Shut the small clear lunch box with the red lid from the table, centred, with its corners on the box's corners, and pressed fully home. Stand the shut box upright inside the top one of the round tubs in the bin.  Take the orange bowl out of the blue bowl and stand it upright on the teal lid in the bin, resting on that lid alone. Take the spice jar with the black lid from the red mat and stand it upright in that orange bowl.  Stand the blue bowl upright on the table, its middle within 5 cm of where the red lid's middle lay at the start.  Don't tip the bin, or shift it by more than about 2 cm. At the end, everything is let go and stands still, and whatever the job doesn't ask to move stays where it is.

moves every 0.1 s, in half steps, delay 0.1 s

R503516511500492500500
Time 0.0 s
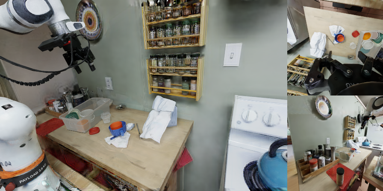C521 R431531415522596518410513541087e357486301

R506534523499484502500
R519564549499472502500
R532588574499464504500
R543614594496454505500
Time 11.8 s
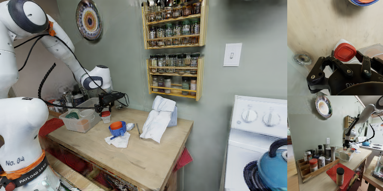C521 R423618471483598514432499427074e391476386

R504520501
R507518498
R507518498
R507518498
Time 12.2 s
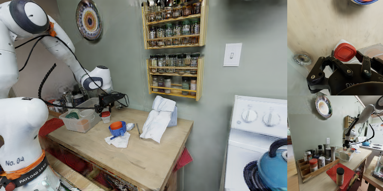C521 R423618472483597515432499427074e391476387

R507506498
R507494498
R510478495
R514462494
R519442487
R521424479
R514422473
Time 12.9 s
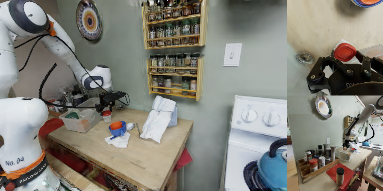C521 R426615472486598515433501426074e391475385

R506426466
R496446465
R491464466495502503490
R489476467495502503490
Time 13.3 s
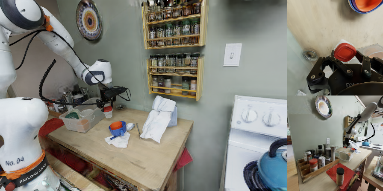C521 R428608472486598516433502426074e392473380

R490482472493502502490
R491482472493502502490
R491482474495502503490
R492482479
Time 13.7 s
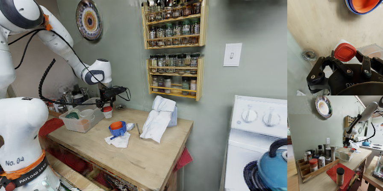C521 R427607470485598514432501426074e392472379

R492486485
R492490491
R494496498
hold
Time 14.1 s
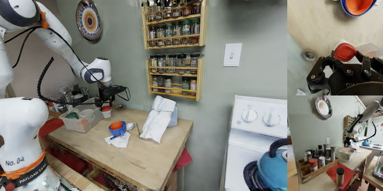C521 R426605468484598514432500427074e392471376

R501504502
R503506503
R505506504
R505504504
R503504503
R503504503
R503504503
R503504503
R503486505500506500490
R503464505500512500490
